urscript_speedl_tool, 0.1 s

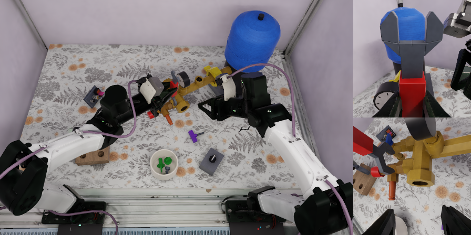R 124 715 455, -68 57 45, 72 41 56, 41. L 11 657 476, 84 -2 55, 54 12 -83, 19. Camera 956, 3 87 49, 100 -4 0

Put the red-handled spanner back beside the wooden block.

speedl(in_tool([0.016, -0.002, 0.021, 0.17, -0.20, 0.03]), a=5) # right
rq_move(141) # right
speedl(in_tool([0.000, 0.000, 0.000, 0.00, 0.00, 0.00]), a=5) # left
rq_move(255) # left
